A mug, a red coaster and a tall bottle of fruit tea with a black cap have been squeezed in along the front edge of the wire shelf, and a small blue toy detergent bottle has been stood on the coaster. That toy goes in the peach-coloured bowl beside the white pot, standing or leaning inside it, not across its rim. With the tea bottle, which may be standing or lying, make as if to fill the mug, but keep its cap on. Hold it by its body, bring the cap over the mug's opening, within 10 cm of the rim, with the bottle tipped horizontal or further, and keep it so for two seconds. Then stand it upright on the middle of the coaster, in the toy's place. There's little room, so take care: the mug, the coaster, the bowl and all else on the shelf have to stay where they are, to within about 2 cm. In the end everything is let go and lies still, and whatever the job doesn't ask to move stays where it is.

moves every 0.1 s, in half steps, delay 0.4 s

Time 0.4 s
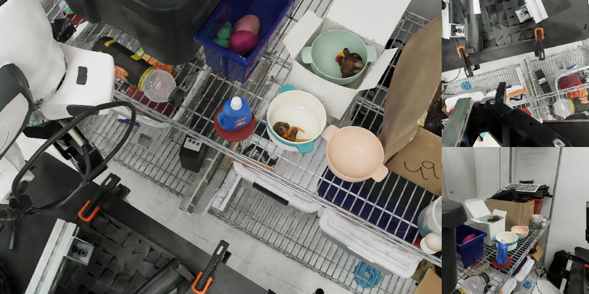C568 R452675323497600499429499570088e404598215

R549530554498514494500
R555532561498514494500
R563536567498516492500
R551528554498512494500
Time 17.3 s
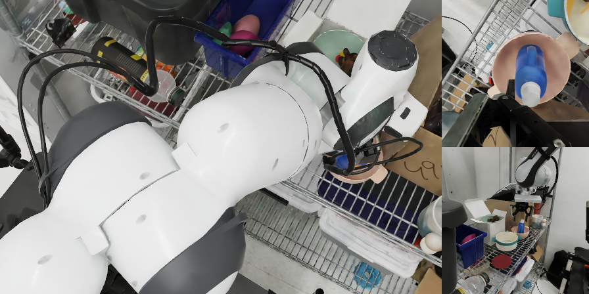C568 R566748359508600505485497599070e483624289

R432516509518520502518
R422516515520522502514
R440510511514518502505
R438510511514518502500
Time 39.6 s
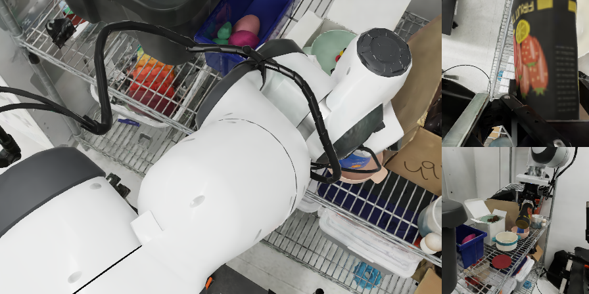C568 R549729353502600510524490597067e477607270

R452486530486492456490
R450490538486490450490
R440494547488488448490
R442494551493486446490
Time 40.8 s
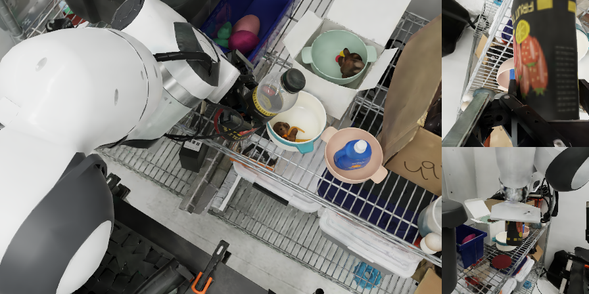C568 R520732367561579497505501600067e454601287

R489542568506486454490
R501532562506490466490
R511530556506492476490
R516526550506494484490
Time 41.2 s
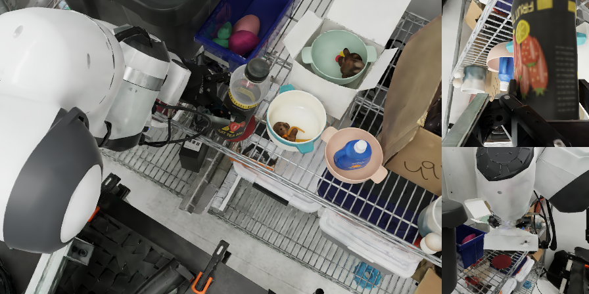C568 R512736372581558501498502600067e450606296

R518516546506494486490
R516514542506494488490
R514512540506494488490
R512512540506494490490
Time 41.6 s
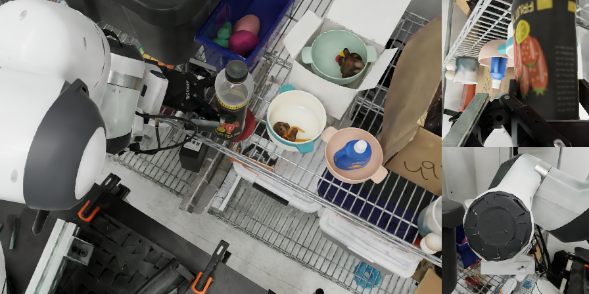C568 R510743374586550503495503600067e449612303

R510506540506494490490
R510506540506494490490
R510506540506494490490
R510510538506494488490
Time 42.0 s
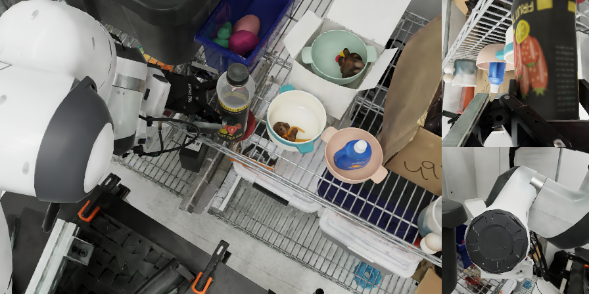C568 R510746375587549503495503600067e450615306

R510510538506494488490
R510506538506494490490
R510500540506494490490
R510494540506494490490
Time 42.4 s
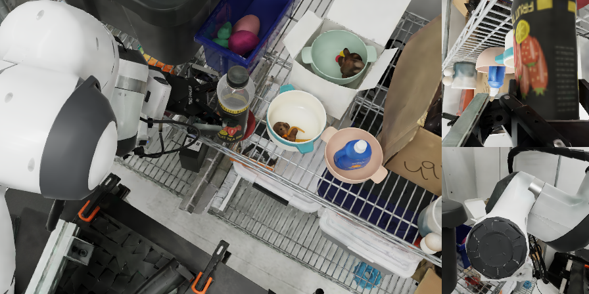C568 R511748375587549503495502600067e450616307

R510492540506494490490
R510492538506494490490
R510492536504494490490
R508496530504496492490
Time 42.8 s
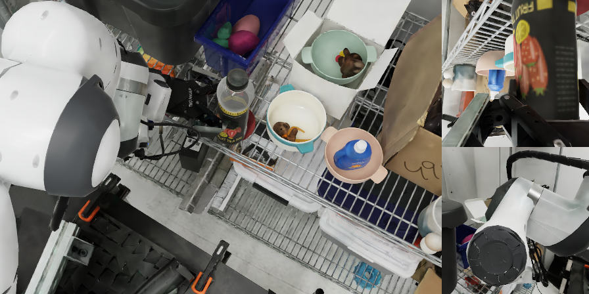C568 R511750375587549503495502600067e451618308

R504500520502498494490
R502500512
R502500504
hold
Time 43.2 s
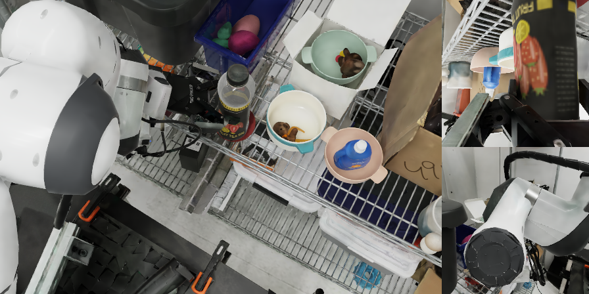C568 R511749378588547505494501600067e450619309

R502498496
R500498496
R498498496
R498498498
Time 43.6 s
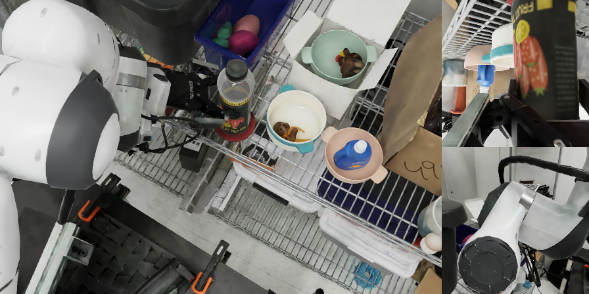C568 R512750380589545506493500600067e450620310

R498498498
R498498498
R498498498
R498498498
R498498498500500500521
R498498498500500500521
R498498498500500500521
R498498496500500500513
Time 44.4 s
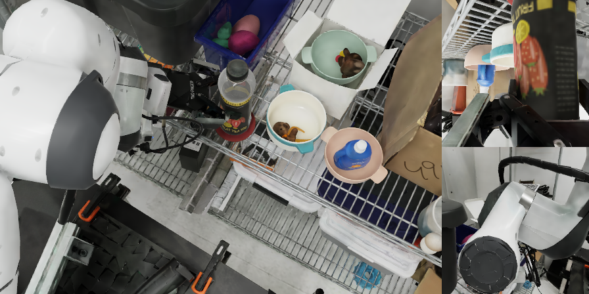C568 R512750380589545506493500600067e450620311

R498498496
R498500496
R498500496
R498500496
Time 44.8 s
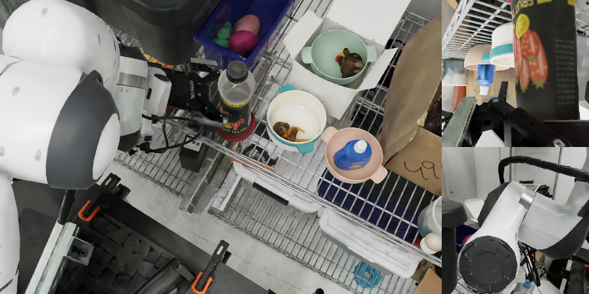C568 R512750380589545506493500600086e450620310

hold
hold
hold
hold
R476494500
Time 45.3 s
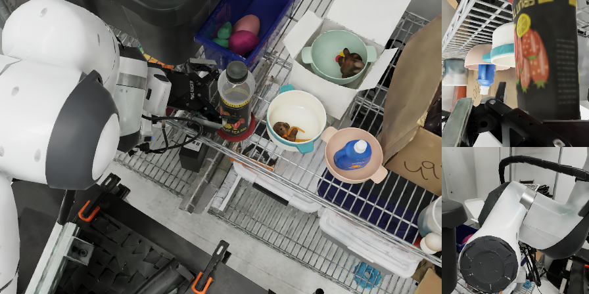C568 R512750380589545506493500600088e450620310

R456490498
R444488495
R456488494
R462490490
R470492488
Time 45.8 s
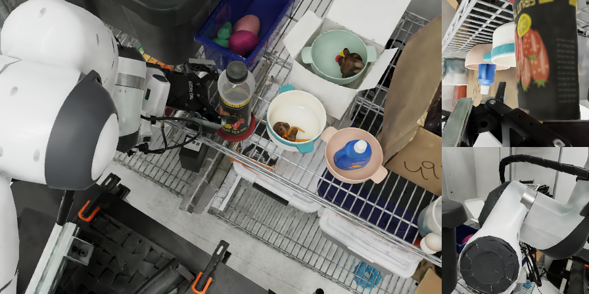C568 R511749380589545507493500600088e449620310

R472494488500506502500
R474494490500506502500
R474496490498506502500
R476496490498506502500
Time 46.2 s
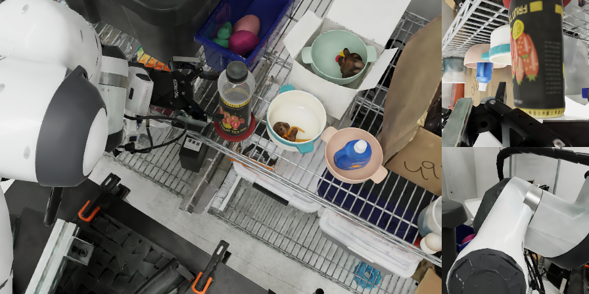C568 R504747381589544509490500600088e447618310

R476496490498506504500
R478496490498504504500
R484498490
R488498490
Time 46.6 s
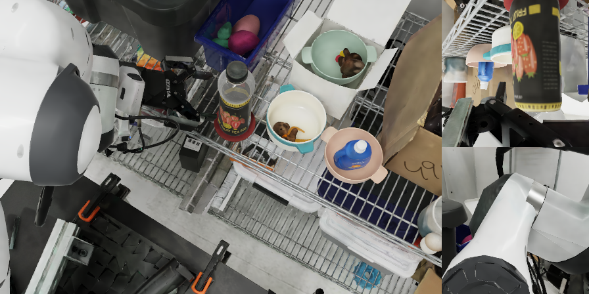C568 R500746380589544509491500600088e446617309

R492500492498506502500
R494502492498506502500
R496502494498506502500
R496504494498506502500
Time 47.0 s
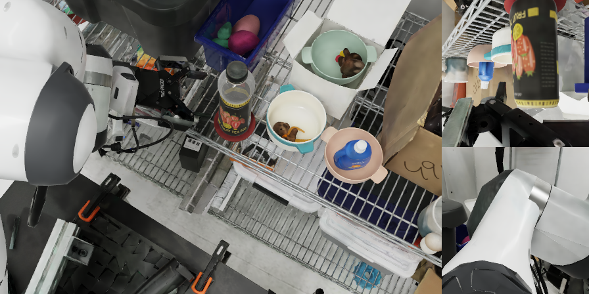C568 R498746380589544509490499600088e445616309

R496502496
hold
hold
R502500504
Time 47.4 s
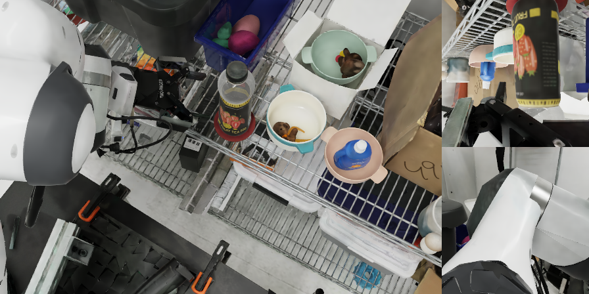C568 R497746379589545508491500600088e445616308

R504500504
R504500504
R504502504
R504502502
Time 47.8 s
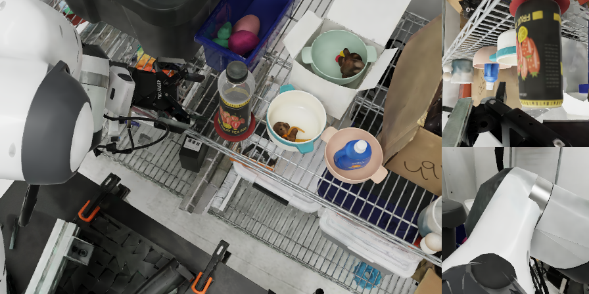C568 R497746378589545506493500600088e444616309

R504502500
R502504500
R502504500
R500504500
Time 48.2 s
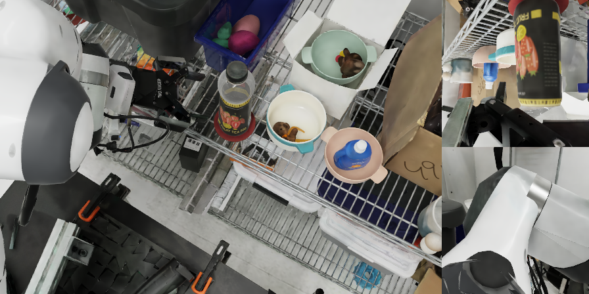C568 R497745379589545506493500600088e444616309

R500504500
R500504500
R500504500
R498504502
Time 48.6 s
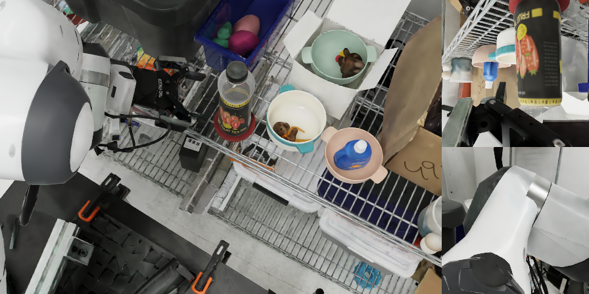C568 R497745379589545506493500600088e444616309

R498504502
hold
hold
hold
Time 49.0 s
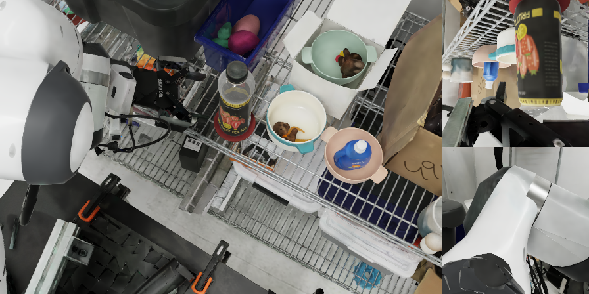C568 R497745379589545506493500600088e444616309

hold
hold
hold
hold
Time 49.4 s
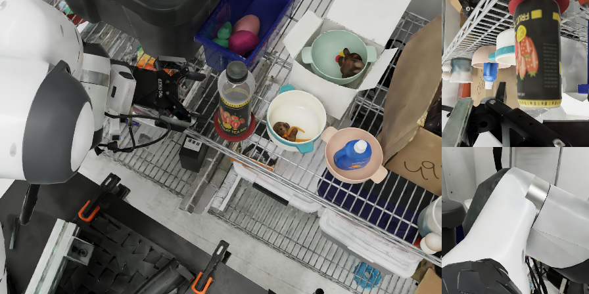C568 R497746379589545506493500600088e444616309

done
